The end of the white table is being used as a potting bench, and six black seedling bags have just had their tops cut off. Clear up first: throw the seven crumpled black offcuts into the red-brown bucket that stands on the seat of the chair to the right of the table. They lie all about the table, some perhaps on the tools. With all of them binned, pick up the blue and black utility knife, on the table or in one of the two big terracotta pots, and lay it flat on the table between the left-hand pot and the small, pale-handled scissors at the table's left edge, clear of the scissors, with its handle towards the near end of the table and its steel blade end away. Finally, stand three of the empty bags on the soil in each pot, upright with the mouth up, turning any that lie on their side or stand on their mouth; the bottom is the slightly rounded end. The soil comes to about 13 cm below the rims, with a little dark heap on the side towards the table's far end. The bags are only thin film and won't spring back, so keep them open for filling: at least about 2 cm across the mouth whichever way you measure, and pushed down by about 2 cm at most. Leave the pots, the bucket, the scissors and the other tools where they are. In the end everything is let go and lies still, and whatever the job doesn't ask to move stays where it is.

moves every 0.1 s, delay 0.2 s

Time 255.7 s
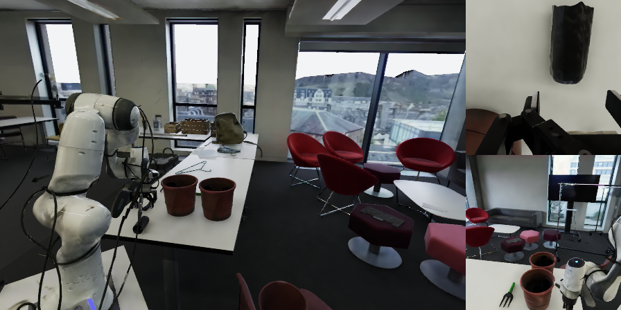C516 R382661529499600503400499499074e394519439

R499510500497503500500
R499510499498503500500
R500511499498503500500
R499511499498503500500
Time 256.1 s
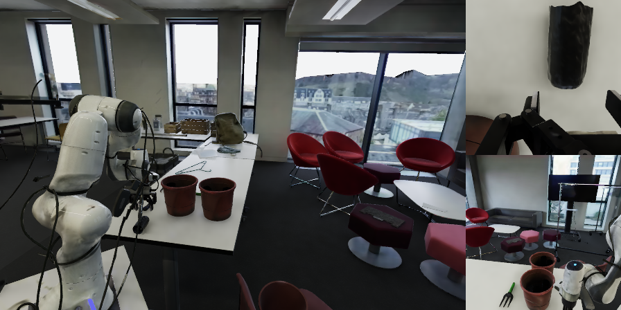C516 R381664529499600501400499500074e395521441

R499509501
R499506501
R499504502
R499503501
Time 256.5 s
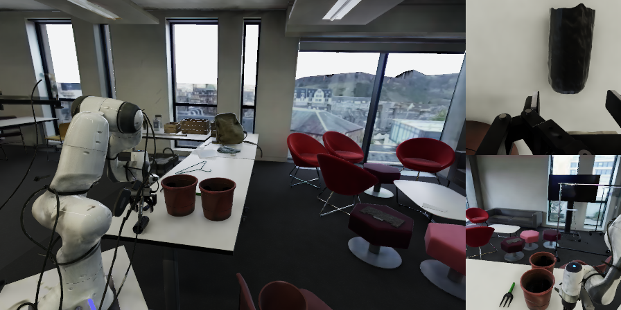C516 R381666528499600500400499500074e395522442

R499502501
R499502501
R499502501
hold
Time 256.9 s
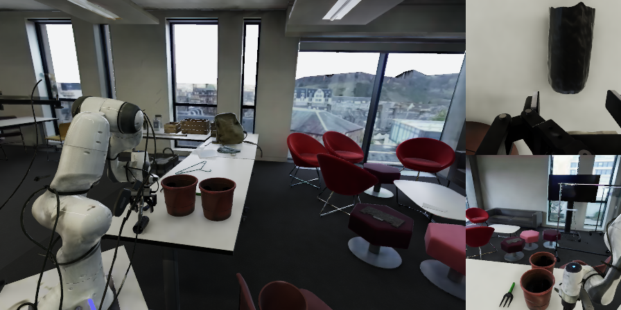C516 R381666528499600500400499501074e395522443

hold
hold
hold
hold
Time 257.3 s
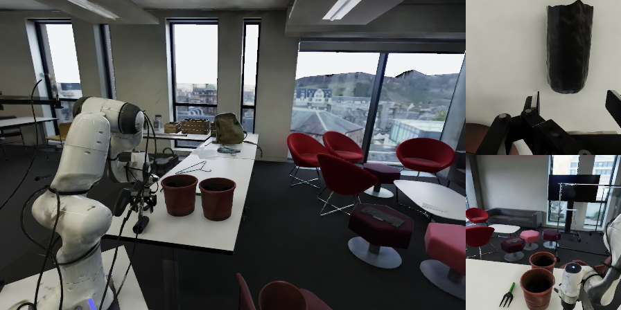C516 R381667529498600500400498502074e395523443

hold
R500504499
R499508500500498499500
R499512500
R499515501
R499516502
R499517503
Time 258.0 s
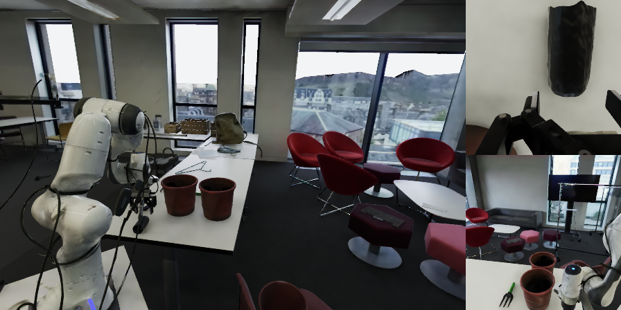C516 R381669528500600499400500501074e395524445

R499518503
R499519503
R499519502
R498518502
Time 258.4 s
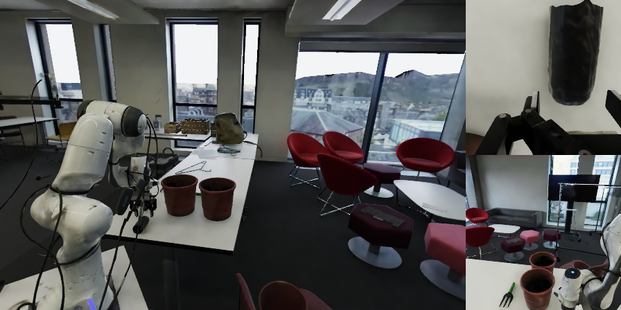C516 R381674528500600499400500501074e396526448

R498516502
R498513503
R499509503
R499505503
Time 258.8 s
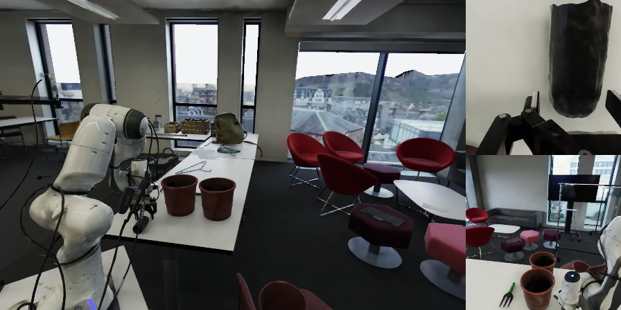C516 R381679527500600498400500500074e396528450

R499500503502501501460
R499497503502501501460
R499496503501500501460
R499496502501500501460
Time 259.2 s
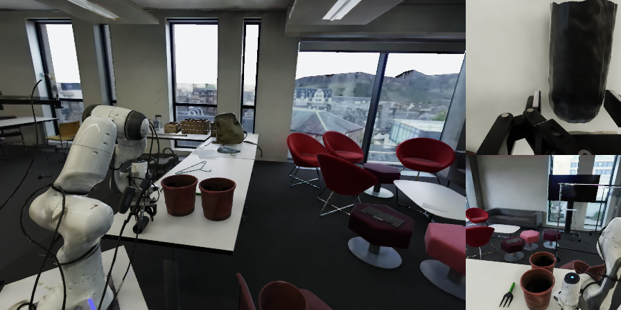C516 R381680528500600499400500501060e396529451

R499496501501500501460
R499496500501500501460
R499481501501494501460
R499466501501489501490
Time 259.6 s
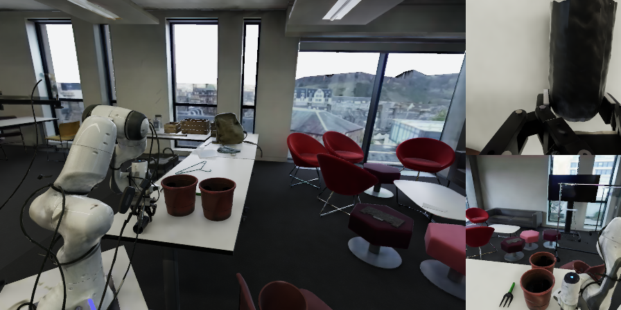C516 R381680528500600499400500501052e396529451

R499463504500481501490
R500466503499475501490
R501476501499472501490
R501485499498471501490
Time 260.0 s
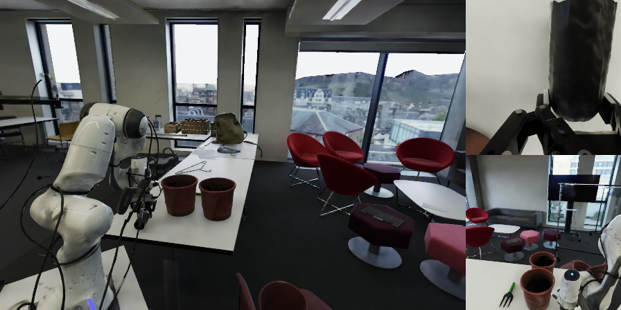C516 R381672531500600501401500487052e396527449

R501494497498470501490
R501499498498469501490
R501508499499471501490
R501515500499474501490
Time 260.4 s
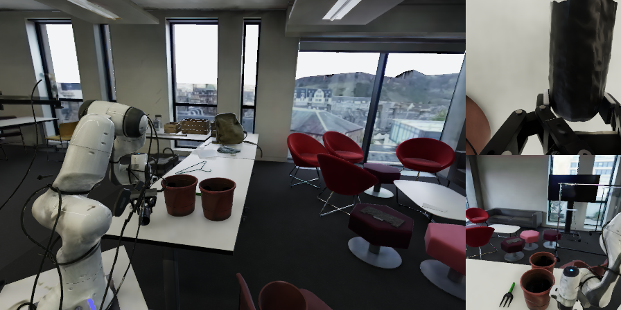C516 R381670532500600500408500460052e397526447

R500515501499481501490
R499516503499488502490
R498515504500493502490
R499513505500495502490
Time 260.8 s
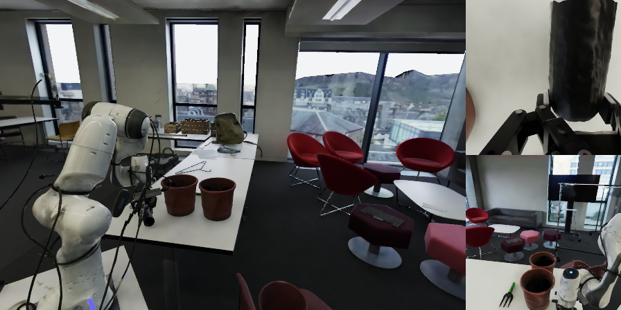C516 R382674531501600499417500444052e399527449

R500511505501496502490
R500509505501497502490
R501508504501497502490
R501506501501497501521
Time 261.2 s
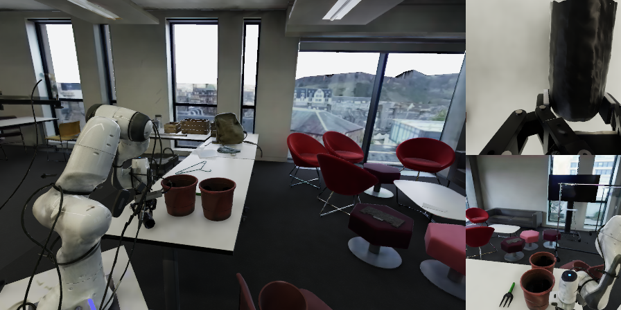C516 R381677531500600498418499442052e400530451

R500505498502497501521
R500503497502497501521
R500502497502497501513
R500501497501497501500
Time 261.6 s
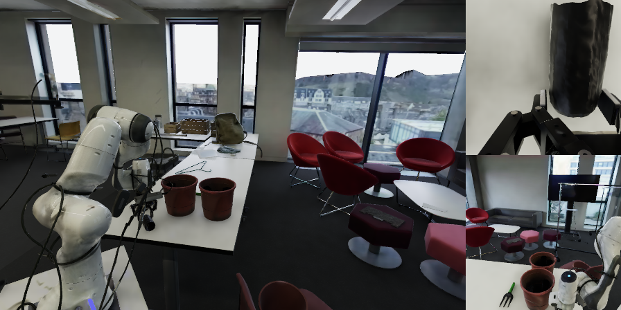C516 R381678531500600498419499442068e400531452

R500501497501497501500
R500501497501498501500
R500501497501498501500
R500500498
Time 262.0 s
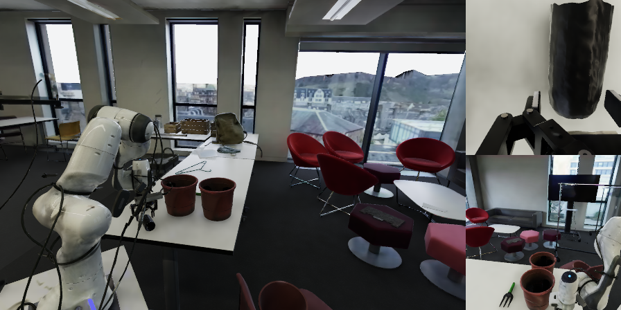C516 R381678531500600498419499442071e401531452

hold
hold
hold
R501498499
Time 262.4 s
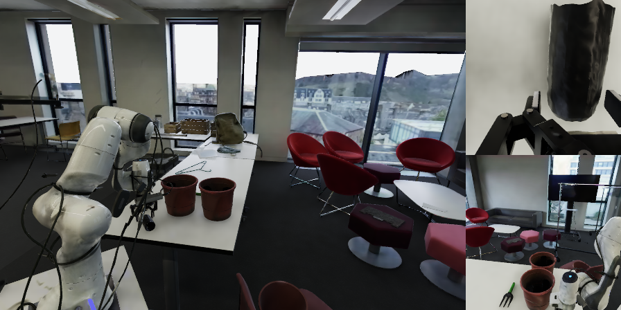C516 R381679530499600499420499440071e401531452

R501498499
R501498499
R500498499
hold
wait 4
